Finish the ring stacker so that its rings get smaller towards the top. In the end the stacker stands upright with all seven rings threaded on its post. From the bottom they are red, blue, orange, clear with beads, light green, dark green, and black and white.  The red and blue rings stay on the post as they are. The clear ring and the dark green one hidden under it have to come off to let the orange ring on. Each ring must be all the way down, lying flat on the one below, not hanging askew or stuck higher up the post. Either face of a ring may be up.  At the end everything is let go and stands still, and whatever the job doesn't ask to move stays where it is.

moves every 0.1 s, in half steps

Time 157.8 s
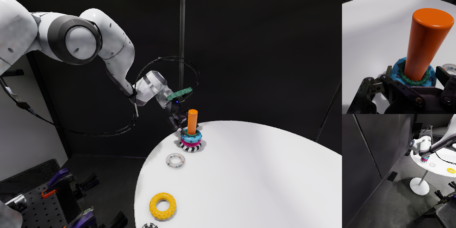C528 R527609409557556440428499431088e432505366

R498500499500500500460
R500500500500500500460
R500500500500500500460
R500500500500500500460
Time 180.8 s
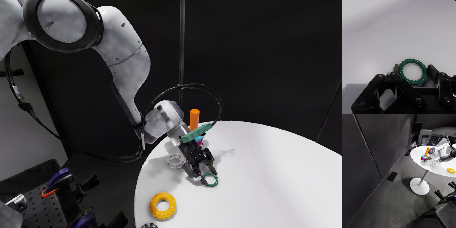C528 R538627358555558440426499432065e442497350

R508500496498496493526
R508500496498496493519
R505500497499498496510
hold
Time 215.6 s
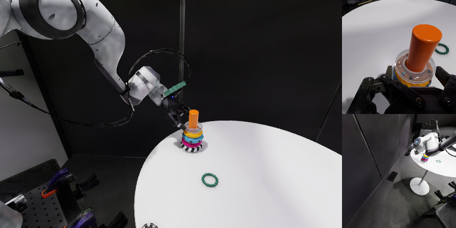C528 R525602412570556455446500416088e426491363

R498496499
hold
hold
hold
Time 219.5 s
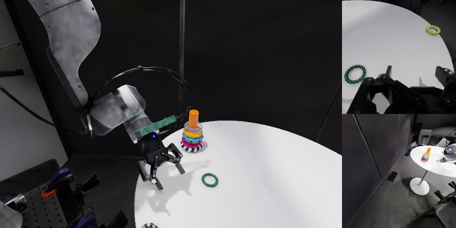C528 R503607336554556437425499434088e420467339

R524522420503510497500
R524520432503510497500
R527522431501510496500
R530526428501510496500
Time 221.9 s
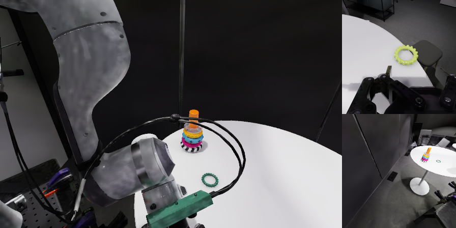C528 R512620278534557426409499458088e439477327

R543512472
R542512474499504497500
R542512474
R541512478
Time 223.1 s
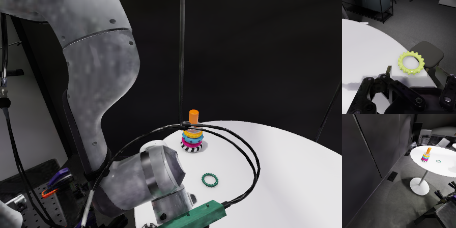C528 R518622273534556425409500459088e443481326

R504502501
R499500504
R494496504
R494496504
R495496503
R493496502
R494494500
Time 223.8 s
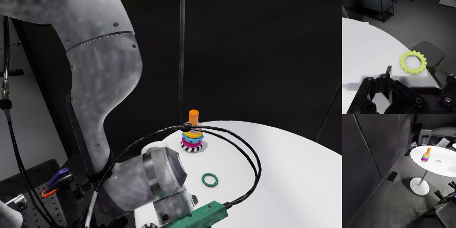C528 R518622273534557425409500459088e444482326

R494494500
R494494500
R496494501
R496494501
R496494499
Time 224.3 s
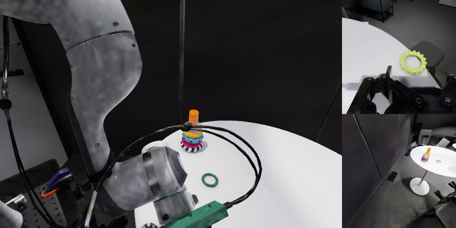C528 R518622274534557425409500459088e443481326

R494496498
R494498498
R496498499
hold
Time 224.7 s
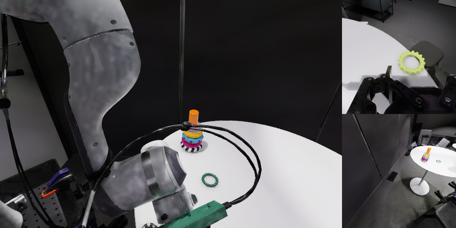C528 R517622273533557425409500460088e443481326

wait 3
R503502490
R506504483
R511510474
R515516467
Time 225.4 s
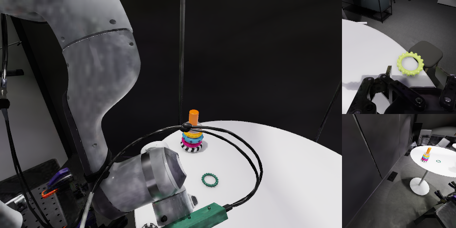C528 R517622272532557424408500461088e443481325

R518516472
R523522476
R526524479
R530528480
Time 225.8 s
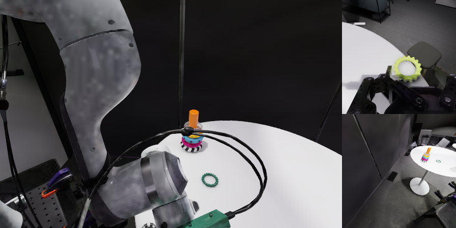C528 R517622268531557424408500462088e444481323

R529530482
R529532482
R529534482
R531534483
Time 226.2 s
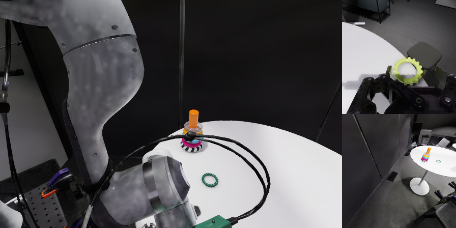C528 R518623266531557424408499461088e445482323

R528530486
R526526492
R525524495
R522522497
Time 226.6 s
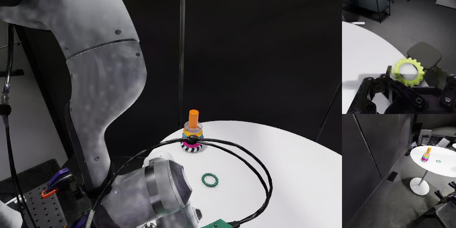C528 R518625265531557424408499461088e446484322

R522520497
R522520497
R518518495
R514514496
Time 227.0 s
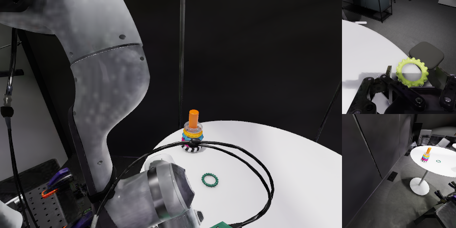C528 R520626265533557425408500460088e448486323

R509508499
R504502501
R501496504
R499494504
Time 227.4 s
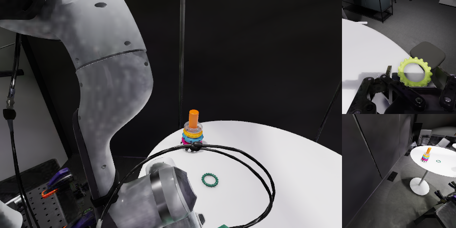C528 R521628264533557425409500459088e449487323

R497492503
R497494503
R496494501
R494494500
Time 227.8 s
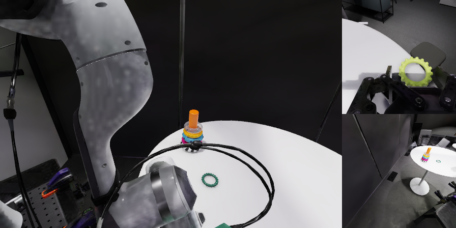C528 R522628265534557425409500459088e449487323

R494496500
R494496500
R494496500
R494496500
R494496500
R496496501
R496496501
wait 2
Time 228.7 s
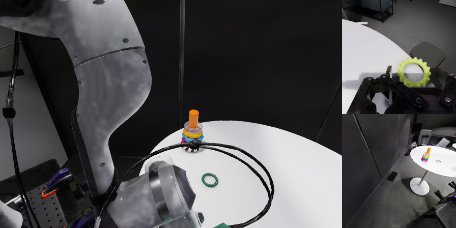C528 R521627265534557425409500459088e448487323

hold
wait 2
R502502501
R502504501
R502504501498502499460
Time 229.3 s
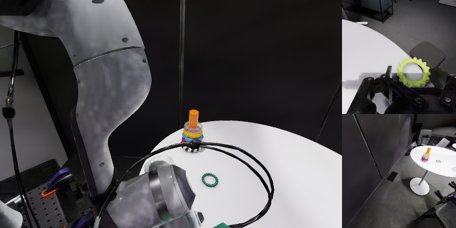C528 R521627265534557425409500459086e448486323

R502504501498502499460
R502504501498502499460
R502504501498502499460
R502504501498502499460
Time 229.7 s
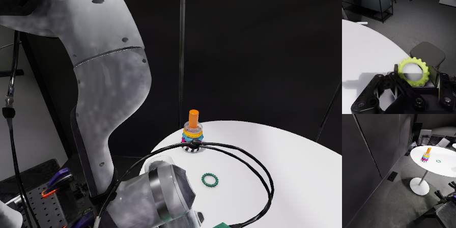C528 R521627265534557425409500459063e448486323

R502504501498502499460
R502504501498502499460
R503504499498502499460
R503504499
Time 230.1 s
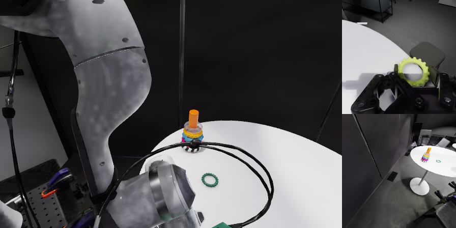C528 R521627265533557424408501460063e448486323

R503504499
R503504497
R503506497
R504486508500498500490
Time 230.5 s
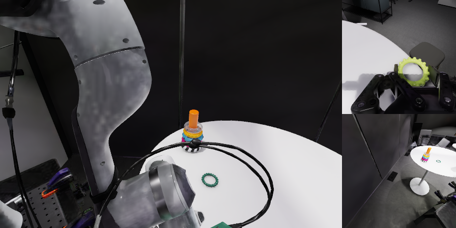C528 R521627265533556424408501460063e448486324

R505468518500494500490
R504444546500492500490
R505420569500492500490
R500398597499490502490
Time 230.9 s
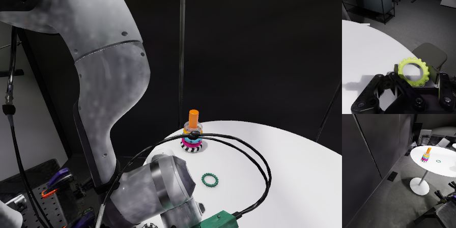C528 R524623271536555425409501458063e446484325

R492386615501490503490
R484382625501490503490
R478384625501492504490
R477398610501492504490
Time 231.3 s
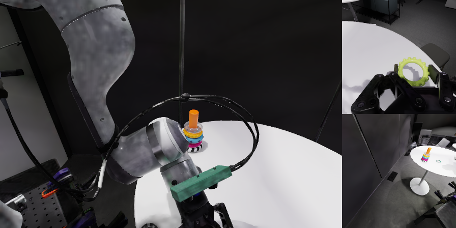C528 R526609290539555426411502454063e437475329

R477414596501492504490
R480426582501494504490
R479446550501496504490
R483448551
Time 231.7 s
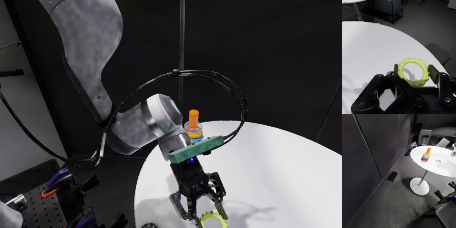C528 R525601304540556427412501452063e430470330

R486446556501494504490
R488440570501494503490
R490446556499494502490
R495444559499494502490
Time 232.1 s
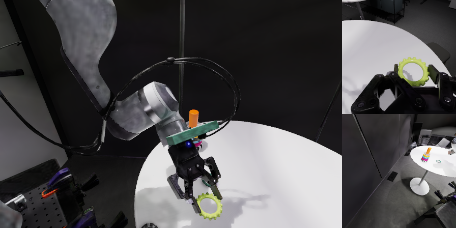C528 R524596313541556428413501451063e426468331

R498444565499494502490
R501442574499494502490
R502450558
R505450563500494500490
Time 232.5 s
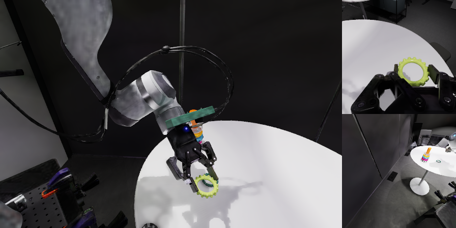C528 R524591324543556429414501449063e424467333

R504450564500494500490
R507446576499494502490
R506452559
R506450565499494502490
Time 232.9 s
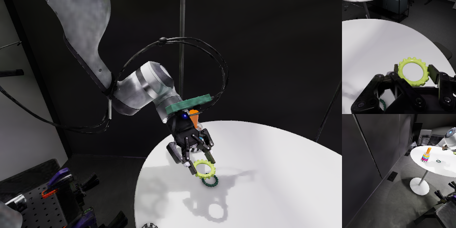C528 R524587334544556430415501447063e422466335

R507452568500494500490
R507448576500494500490
R506456559
R509458564
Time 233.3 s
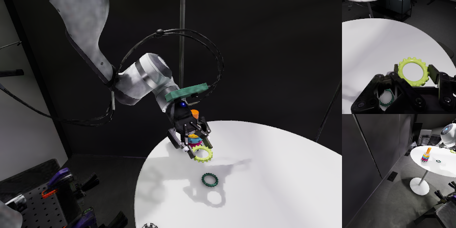C528 R524582345546556431416501445063e421466337

R509460568497494501490
R512458580497494501490
R512468565
R513472569
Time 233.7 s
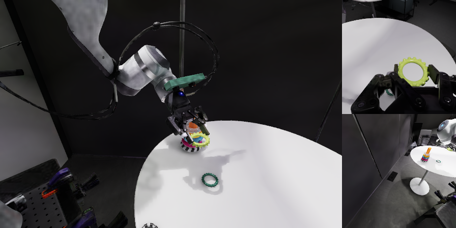C528 R524578356547556432418501443063e420467339

R516474573497496501490
R519472584497494501490
R518476567
R517478571
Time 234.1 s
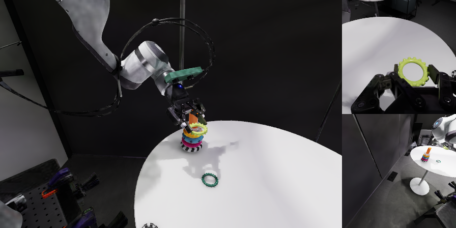C528 R524575367549556433419501442063e420469343

R518480575500496500490
R520478587
R519480569
R520484574497496501490
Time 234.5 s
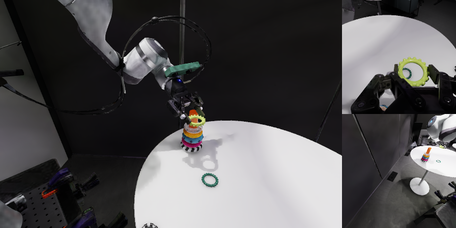C528 R524574378550557434420501440063e421473347

R521488578
R521490589497494501490
R519490571
R521494572
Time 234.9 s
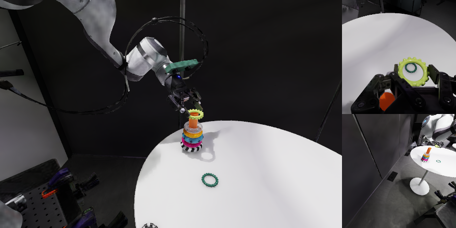C528 R525574390551557435421500438063e423477352

R520498568498496499490
R523498566
R522498562
R519496546
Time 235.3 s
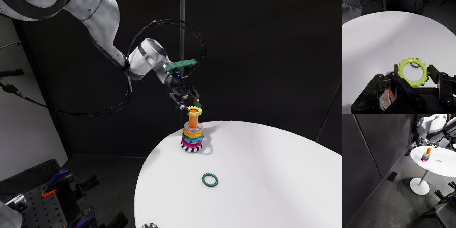C528 R525575399552557436422500437063e424482357

R519496538498498499490
R519496531
R519496527
R517494525500498500490
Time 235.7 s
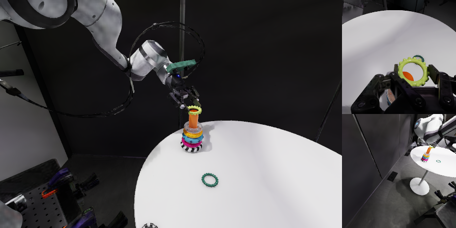C528 R526577403552557436423500437063e425486360

R515494524
R515492524498496499490
R516492522
R515490520
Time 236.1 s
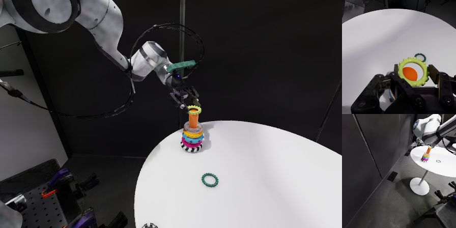C528 R526578406553557437423500436063e425488361

R515488513
R514486509
R515484505
R514484502
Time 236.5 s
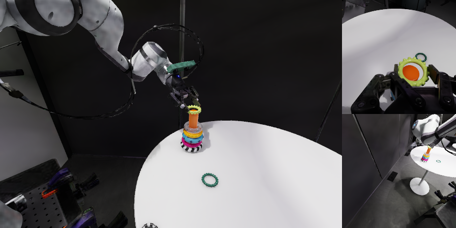C528 R526578407553556437423500436063e425489362

R514486502
R510490501
R509496499
R505500497
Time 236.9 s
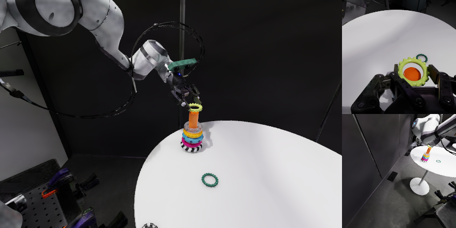C528 R527576408553556437424500435063e426490362

R503502497
hold
hold
hold
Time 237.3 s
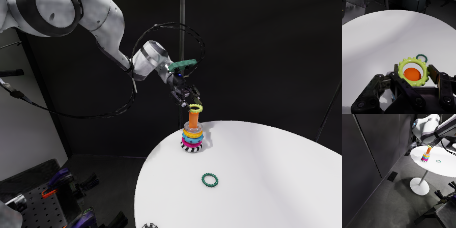C528 R527577407553556437423500436063e426490362

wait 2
R501500503
R501504504
R501510504
R501516504
R500522506
R502526507
R501542509
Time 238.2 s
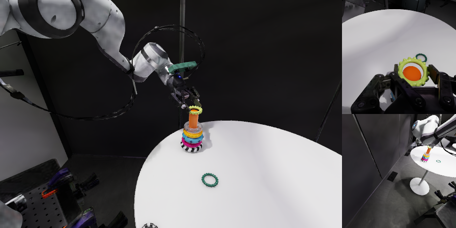C528 R527579407553556436424498436063e426491363

R501554511
R502550513
R503552516505498497490
R503546516506498496490
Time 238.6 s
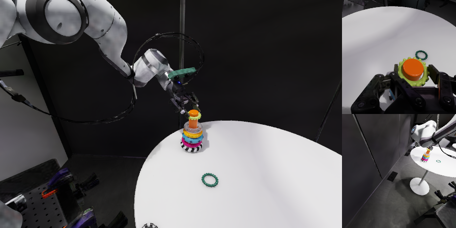C528 R527586407552556435423497436063e427494364

R504542514506498496490
R504536514506498496490
R504530514505498497490
R505528512
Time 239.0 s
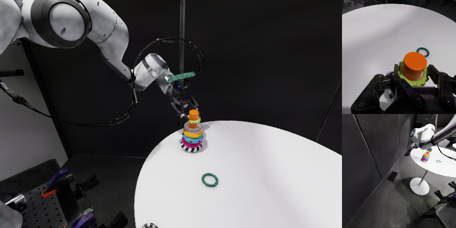C528 R526590407553556436424498436063e428496365

R503526511
R503526511506500496490
R503528511506500496490
R503522509506500496490
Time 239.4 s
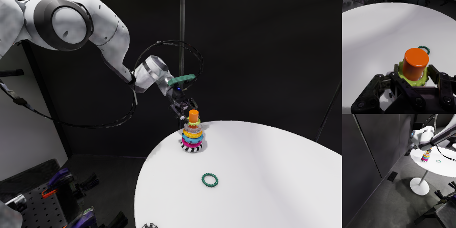C528 R526593408552556436423498436063e428498366

R503518509
R503512509
R503508509503498497525
R503508509503498497525
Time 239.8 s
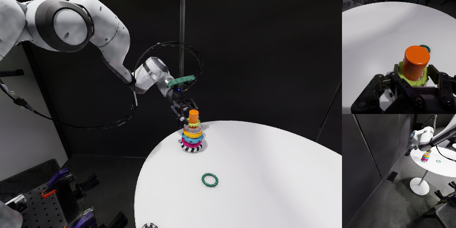C528 R526594408553556436423499436067e428499366

R503506509503498497525
R503504505503498497518
R501502503501498498509
hold
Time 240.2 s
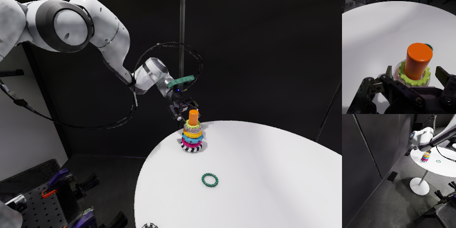C528 R527595409554556437424500435088e428499366

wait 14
R496484505
R491470510
R487444513510500508500
R485422514518502516500
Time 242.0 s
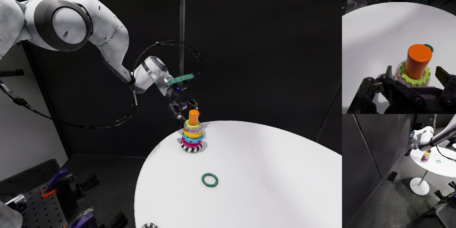C528 R527592411555556438424502434088e428497365

R481394506524502525500
R476376496530502531500
R482384458533502534500
R487400422533500534500
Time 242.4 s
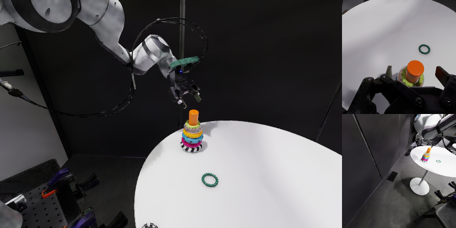C528 R527574411548569446424502435088e426486358

R492456403530500531500
R494504395526500530500
R492542403523498526500
R485544436517498520500
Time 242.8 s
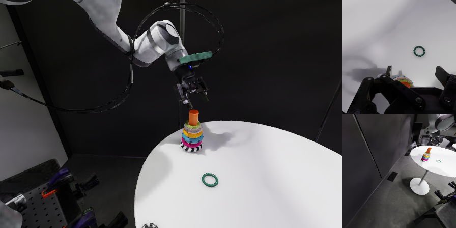C528 R530572395540579454423502436088e426475345

R486550447517498520500
R488552454518498521500
R493556449522498522500
R497540459519498519500
